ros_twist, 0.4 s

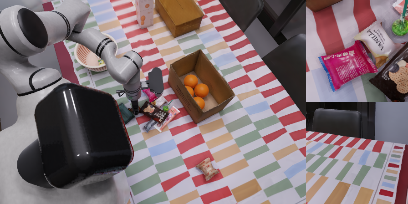R 335 -401 150, 74 35 -57, 41 -91 -2, 62. L 186 224 26, 0 1 -100, -29 -96 0, 30. Camera 130 -93 829, 15 36 -92, 92 -38 0

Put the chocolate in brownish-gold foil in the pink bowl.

right_twist: {linear: {x: 0.000, y: 0.000, z: 0.000}, angular: {x: 0.00, y: 0.00, z: 0.00}}
right_gripper: {position: 0.062}
left_twist: {linear: {x: -0.001, y: -0.002, z: -0.022}, angular: {x: 0.00, y: 0.00, z: 0.00}}
left_gripper: {position: 0.030}
